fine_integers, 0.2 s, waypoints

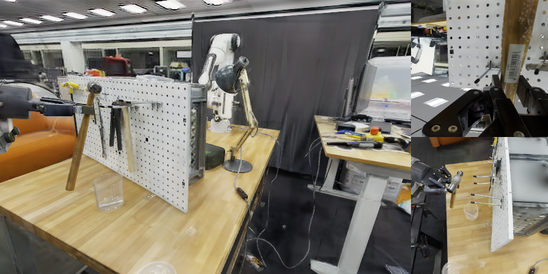R 452 45 336, 88 -43 -18, 44 90 2, 24. Camera 150 -494 433, 83 48 -29, 51 -86 3
45177,4473,33567,4119,17141,-3208,2395

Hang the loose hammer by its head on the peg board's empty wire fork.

44833,3359,34610,4007,16780,-3547,0
